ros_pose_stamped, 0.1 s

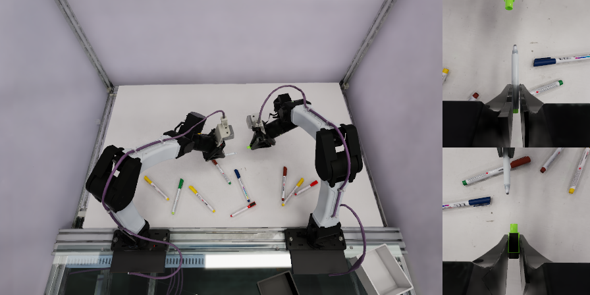R 334 -100 100, -15 81 -56, 98 19 1, 13. L 301 15 95, 15 -78 -60, -97 -22 4, 8. Camera -171 6 960, 50 1 -87, 0 -100 -2
right_pose: {position: {x: 0.3335, y: -0.1005, z: 0.1003}, orientation: {x: -0.559, y: -0.684, z: -0.303, w: 0.358}}
right_gripper: {position: 0.0126}
left_pose: {position: {x: 0.3011, y: 0.0148, z: 0.0955}, orientation: {x: 0.706, y: -0.551, z: 0.335, w: 0.293}}
left_gripper: {position: 0.0078}

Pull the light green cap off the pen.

right_pose: {position: {x: 0.3332, y: -0.1242, z: 0.0960}, orientation: {x: -0.551, y: -0.682, z: -0.344, w: 0.337}}
right_gripper: {position: 0.0000}
left_pose: {position: {x: 0.3058, y: -0.0121, z: 0.0999}, orientation: {x: 0.655, y: -0.577, z: 0.375, w: 0.313}}
left_gripper: {position: 0.0000}
